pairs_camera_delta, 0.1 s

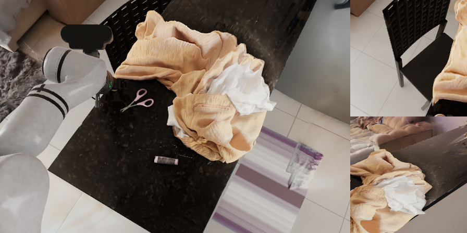R 346 56 546, -34 -40 85, 90 -39 18, 62. L -159 -78 823, 0 -1 100, 100 1 0, 21. Camera 738, 0 -41 -91

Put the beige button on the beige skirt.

L: position x=+6 y=-9 z=-22 rotation rx=+0.4 ry=+0.2 rz=-0.1 grip=-12
